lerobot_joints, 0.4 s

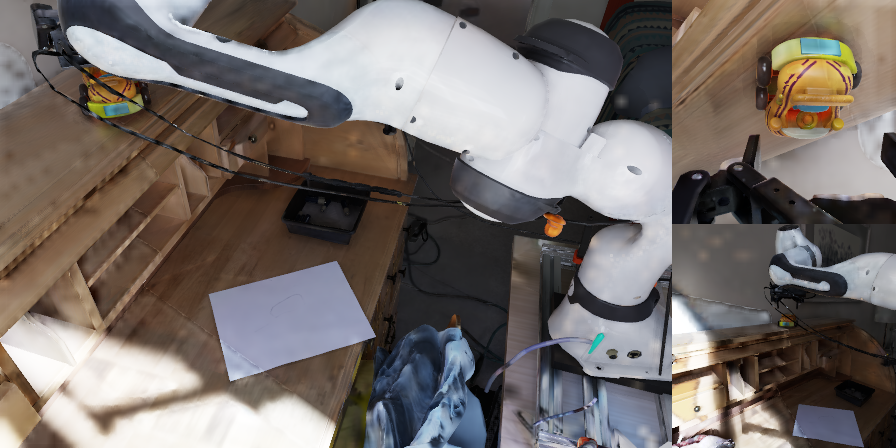R joints -121 -58 88 -54 38 103 44, 770 149 519, 49 -44 -76, 70 71 4, 83. Camera 266 716 803, 22 -73 -65, -96 -29 0
{"j1.pos": -121.2, "j2.pos": -58.4, "j3.pos": 87.8, "j4.pos": -54.0, "j5.pos": 38.1, "j6.pos": 102.8, "j7.pos": 43.9, "grip.pos": 100}

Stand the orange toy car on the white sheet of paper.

{"j1.pos": -121.7, "j2.pos": -59.2, "j3.pos": 88.8, "j4.pos": -55.2, "j5.pos": 38.3, "j6.pos": 104.6, "j7.pos": 43.2, "grip.pos": 99}
